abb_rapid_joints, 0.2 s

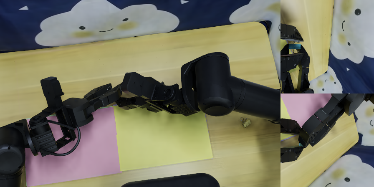R joints -44 -37 53 -127 -77 69 -20, 368 54 100, 27 58 -77, 91 -42 0, 30. L joints 7 31 6 -131 97 65 27, 378 74 122, 46 -68 -56, -33 -72 61, 33. Camera 156 25 1018, 22 -3 -98, -13 -99 0
T_ROB_R: MoveAbsJ [-43.7,-37.1,53.4,-127.2,-76.6,69.1,-20.2], vmax, fine, tool0;
T_ROB_R: g_MoveTo 29.7;
T_ROB_L: MoveAbsJ [7.4,31.5,5.9,-131.1,96.6,65.4,26.6], vmax, fine, tool0;
T_ROB_L: g_MoveTo 33.3;

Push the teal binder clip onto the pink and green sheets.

T_ROB_R: MoveAbsJ [-43.7,-37.1,53.4,-127.2,-76.6,69.2,-20.3], vmax, fine, tool0;
T_ROB_R: g_MoveTo 20.9;
T_ROB_L: MoveAbsJ [7.8,31.3,6.0,-131.2,96.1,65.2,25.8], vmax, fine, tool0;
T_ROB_L: g_MoveTo 26.3;
